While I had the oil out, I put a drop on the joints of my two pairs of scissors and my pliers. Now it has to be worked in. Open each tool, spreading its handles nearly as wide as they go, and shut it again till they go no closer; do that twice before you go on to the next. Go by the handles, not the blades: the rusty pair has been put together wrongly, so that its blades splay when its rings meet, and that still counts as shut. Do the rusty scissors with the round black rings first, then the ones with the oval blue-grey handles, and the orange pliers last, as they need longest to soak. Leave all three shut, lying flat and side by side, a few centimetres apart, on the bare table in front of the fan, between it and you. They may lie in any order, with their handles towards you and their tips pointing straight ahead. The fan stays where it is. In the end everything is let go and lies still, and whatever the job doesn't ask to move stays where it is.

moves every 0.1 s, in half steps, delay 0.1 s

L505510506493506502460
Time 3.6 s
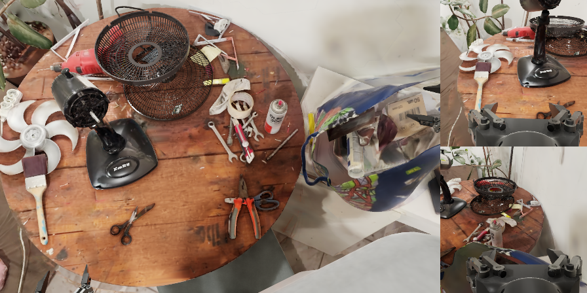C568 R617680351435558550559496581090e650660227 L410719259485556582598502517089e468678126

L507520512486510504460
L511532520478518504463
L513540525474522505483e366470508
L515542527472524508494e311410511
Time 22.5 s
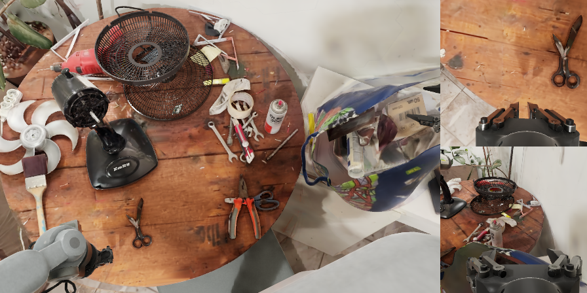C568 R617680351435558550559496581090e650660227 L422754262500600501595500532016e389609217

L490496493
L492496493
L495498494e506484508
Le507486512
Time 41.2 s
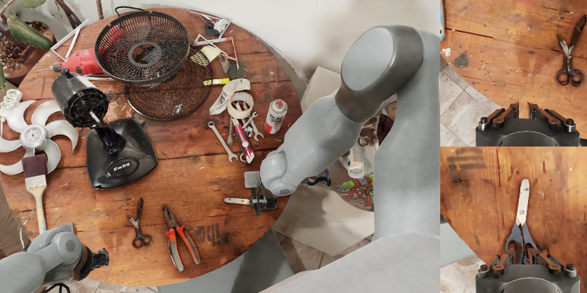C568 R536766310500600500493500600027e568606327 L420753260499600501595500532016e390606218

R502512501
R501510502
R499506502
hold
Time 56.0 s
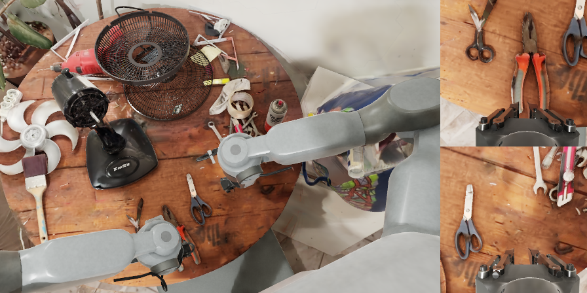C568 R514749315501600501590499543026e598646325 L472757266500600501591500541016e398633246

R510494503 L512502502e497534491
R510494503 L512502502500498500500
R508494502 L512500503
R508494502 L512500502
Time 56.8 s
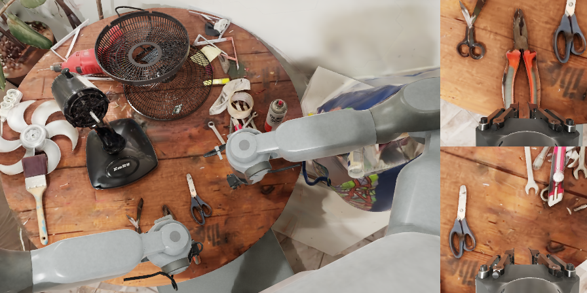C568 R518747316501600501591499542026e602644324 L477757266499600501591500541016e398639247

R497500495
R497500495
R497500497
R499500498
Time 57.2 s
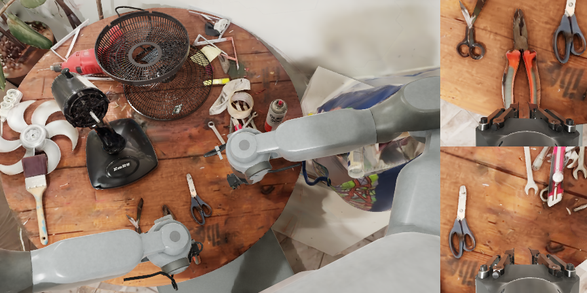C568 R517747316501600501591499542026e602643324 L476757266499600501591500541016e398640247

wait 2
L495518509
L492532514
L490530512
L494524507
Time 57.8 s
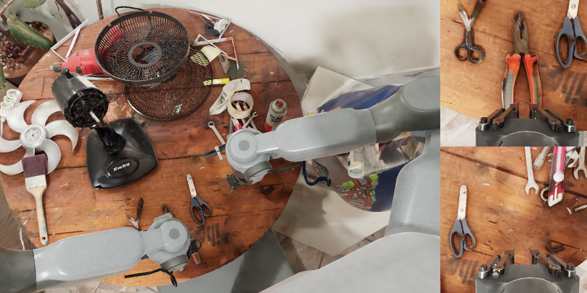C568 R517747316501600501590499543026e602643324 L475761268499600501591500541016e399642247

L499524504
L499522502
L500514500
L502512501
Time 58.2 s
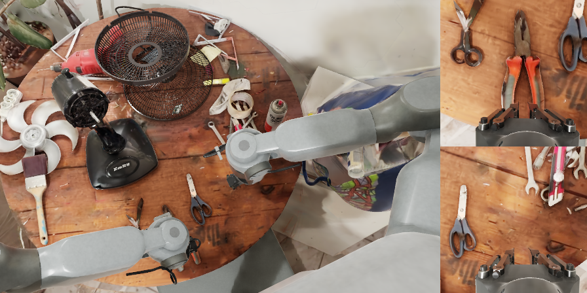C568 R517747316501600501590499543026e601643324 L474765269499600501591501542016e399644248

L502512499
L501512498
L501512498
L502512499e509496513
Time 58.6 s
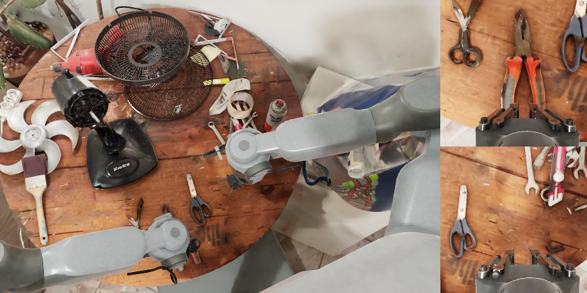C568 R517747316501600501590499543026e601643324 L474767269499600501591500541016e400644248

L502512501e508492515
L499506502
hold
hold
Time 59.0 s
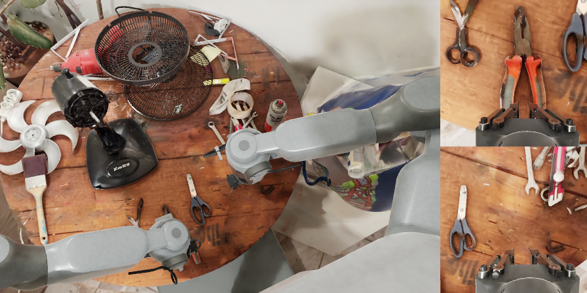C568 R517747316501600501590499543026e601643324 L474769268499600501591501541016e401644250

hold
L502500501500498500540
L502502501500498500540
L500504500500500500540
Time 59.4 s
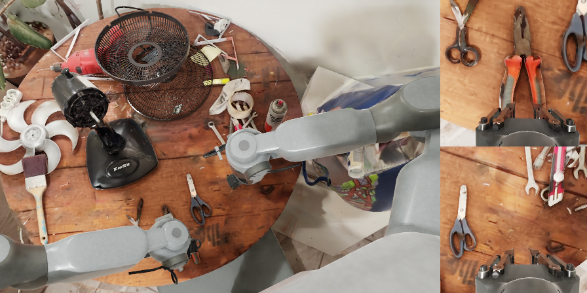C568 R517747316501600501590499543026e601643324 L475769269499600501591500542046e401644250

L498506501500500500540
L498506501500500500532
L498506501500500500519
L500502500500500500506
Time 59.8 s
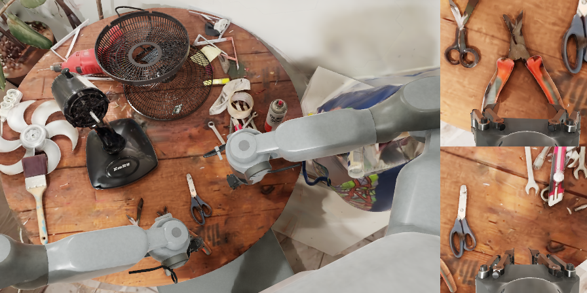C568 R517747316501600501590499543026e601643324 L474770269499600501591500542087e401644250

hold
Le504492507
Le504492507
hold
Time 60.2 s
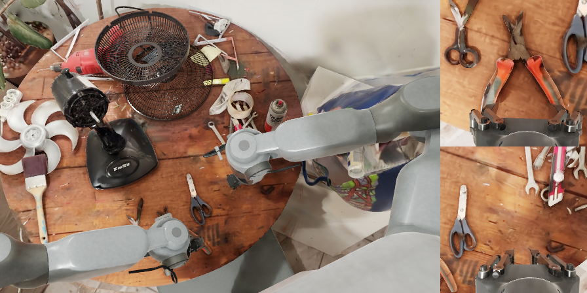C568 R517747316501600501590499543026e601643324 L474770269499600501591500542087e401644251

hold
hold
L500478500
L499456502
L485460531500496500500
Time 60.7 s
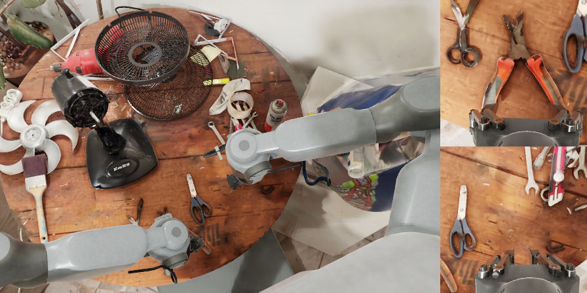C568 R517747316501600501590499543026e601643324 L474766269499600501591501542089e401642250

L471480554500494500500
L469492555502494501500e488502484
L473496550502494501500e490510485
L477498543
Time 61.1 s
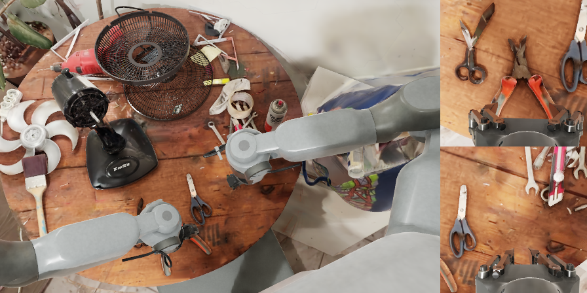C568 R517747316501600501590499543026e601643324 L469764278499600501589500545089e399639248

L478498539502496501500
L486498525
L494506515
L497514510e499520496
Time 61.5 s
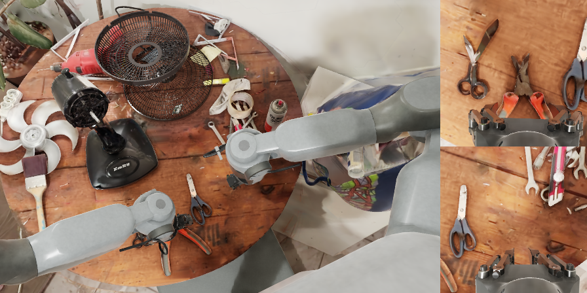C568 R517747316501600501590499543026e601643324 L466764284499600501588500547089e399641248

L498518508e501522496
L499510504
L499506504
L504508501
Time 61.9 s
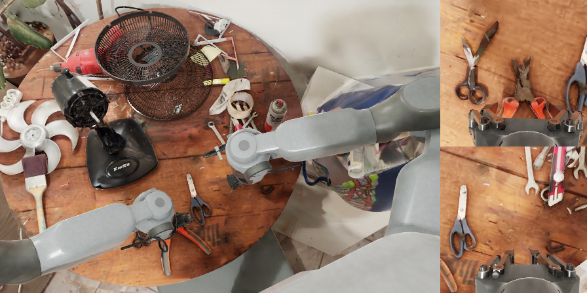C568 R517747316501600501590499543026e601643324 L465767285499600501588500547089e399643248

L502510501
L502510501
L500510500
L501510498
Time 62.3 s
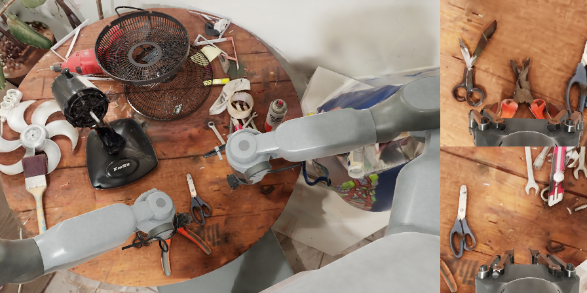C568 R517747316501600501590499543026e601643324 L465769285499600501588500547089e400644248

L500506500
hold
hold
hold
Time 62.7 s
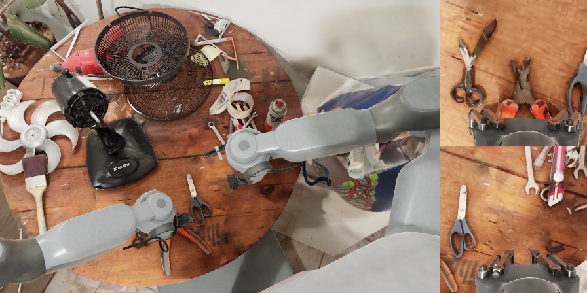C568 R517747316501600501590499543026e601643324 L465770285499600501588500547089e400645248

hold
L502494501500498500460
L502492501500498500460
L500492500500500500460
L498496499500500500460
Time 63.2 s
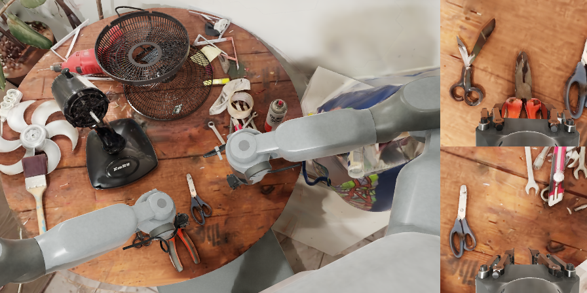C568 R517747316501600501590499543026e601643324 L466769285499600501588500547061e400645248

L498496499500500500460
L498498499500500500460
hold
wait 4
L500498500500500500514
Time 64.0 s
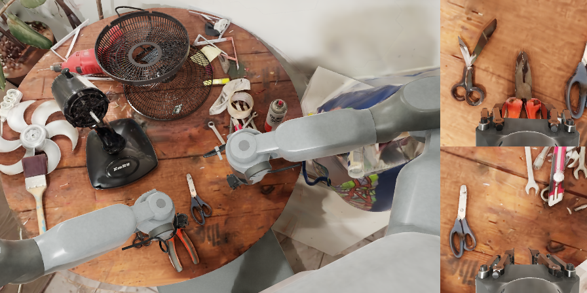C568 R517747316501600501590499543026e601643324 L465769285499600501588500547061e399644248

L500496500500500500514
L500482500500500500512
L500470500
L501468502
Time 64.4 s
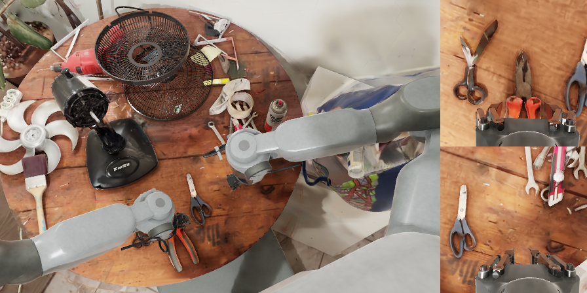C568 R517747316501600501590499543026e601643324 L465766285499600501588500547074e399643247

L502472501
L501484498
L500496500
hold
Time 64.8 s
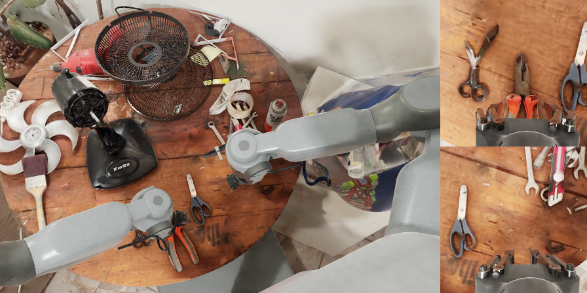C568 R517747316501600501590499543026e601643324 L466762285499600502588500547074e398640246

hold
L512502474498500499460
L523504451498502499460
L530504436498504499460
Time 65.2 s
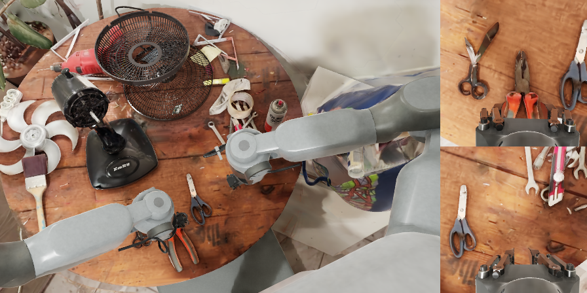C568 R517747316501600501590499543026e601643324 L467762281499600501588500547043e398641246

L528504442500504500470
L523504451500504500482
L515504463498502499492
L510508472
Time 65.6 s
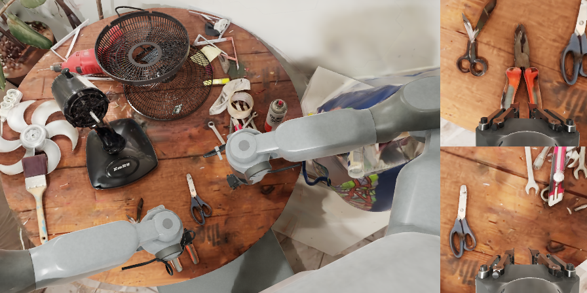C568 R517747316501600501590499543026e601643324 L472763272499600501589500545014e398643245

L508514479
L508516479
L506510487
L504510493e507496512
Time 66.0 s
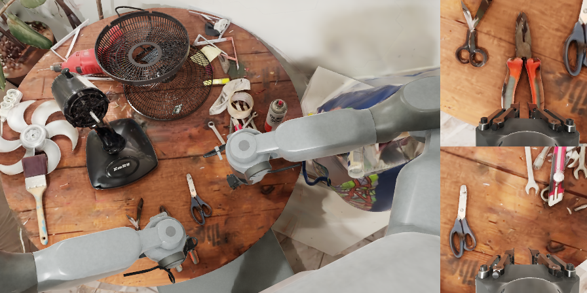C568 R517747316501600501590499543026e601643324 L473765269499600501589500545014e398644246

L502512499e508496515
L499514502
L499514502
L501514498
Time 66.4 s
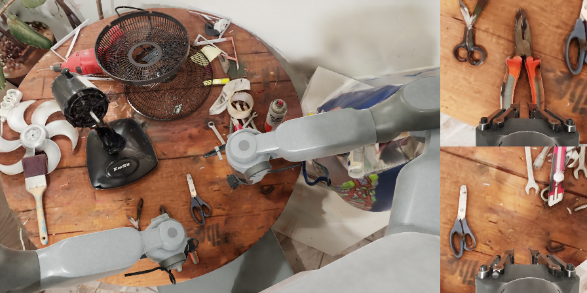C568 R517747316501600501590499543026e601643324 L473767268499600501589500545014e399644247

L501514498
L501510498
L500504500e505494510
Le505492510
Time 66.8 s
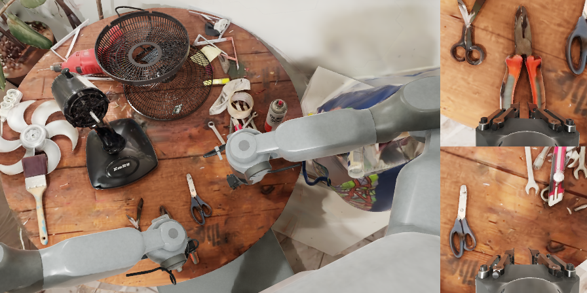C568 R517747316501600501590499543026e601643324 L474768268500600501589500545014e399645247

hold
hold
hold
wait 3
L500502500500502500540
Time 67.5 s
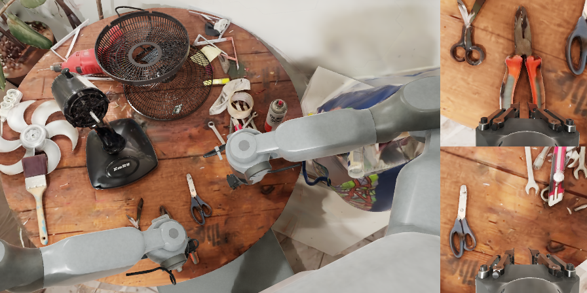C568 R517747316501600501590499543026e601643324 L473768268499600501589500545014e400644248

L500504500500502500540
L500504500500500500540
L498506501499500502540
L498506501499500502534
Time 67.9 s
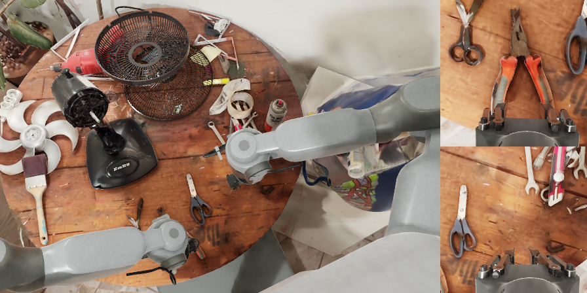C568 R517747316501600501590499543026e601643324 L474769269499600501589500545069e400644249

L496506501500500500520
L496502499500500500507
L496500499
hold
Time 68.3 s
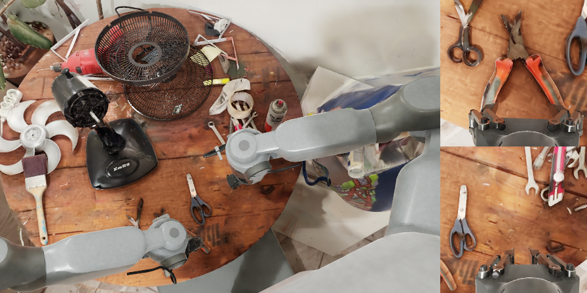C568 R517747316501600501590499543026e601643324 L474770269500600501589500545088e400644249

hold
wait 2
L496478501
L496456501
L489462530501496498500
